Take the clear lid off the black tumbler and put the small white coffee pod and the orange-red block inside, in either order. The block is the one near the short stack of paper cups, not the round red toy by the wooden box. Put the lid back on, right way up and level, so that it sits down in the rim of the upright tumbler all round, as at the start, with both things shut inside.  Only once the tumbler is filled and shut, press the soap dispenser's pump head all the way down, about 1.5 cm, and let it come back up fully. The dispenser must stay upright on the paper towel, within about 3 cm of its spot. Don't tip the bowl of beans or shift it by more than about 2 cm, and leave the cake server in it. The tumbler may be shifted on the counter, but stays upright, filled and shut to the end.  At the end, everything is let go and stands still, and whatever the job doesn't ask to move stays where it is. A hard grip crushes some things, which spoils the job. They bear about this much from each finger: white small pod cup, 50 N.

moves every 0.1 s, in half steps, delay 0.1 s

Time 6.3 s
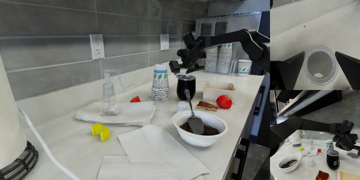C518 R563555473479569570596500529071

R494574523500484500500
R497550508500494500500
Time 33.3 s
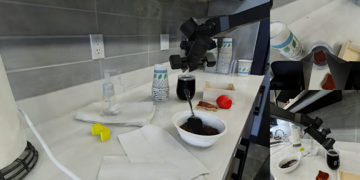C518 R557539430493570571599498512028

R413420454512458503500
R396436446515458505500
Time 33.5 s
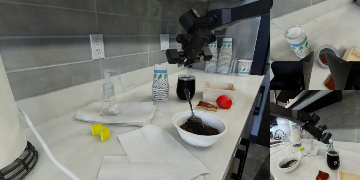C518 R549531427482567572597498525028

R388454443513458505500
R382476441511462505500
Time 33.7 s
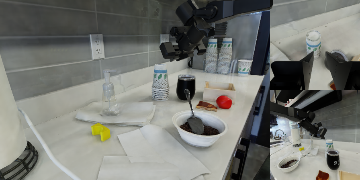C518 R538525421471563572592498539028

R378486442511464507500
R377494440511464507500
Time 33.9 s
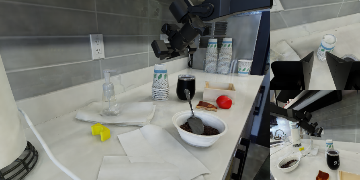C518 R526523416460560569586499551028

R378496442509464507500
R378494442509464507500
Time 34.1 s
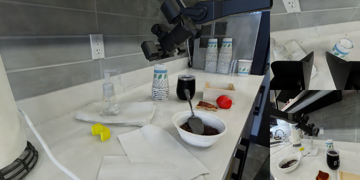C518 R514523410450556566579499561028

R378496442509466507500
R386496445507468507500
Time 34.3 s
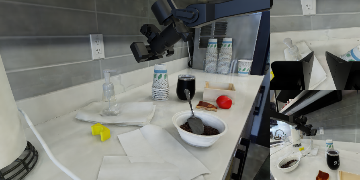C518 R501523404441553560571499570028

R395494450507470507500
R422496464505478506500
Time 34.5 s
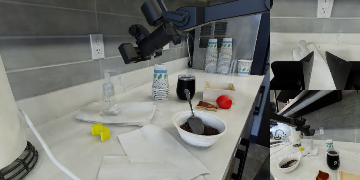C518 R490523399433550555563499578028

R443498472505484506500
R473500487502492502500
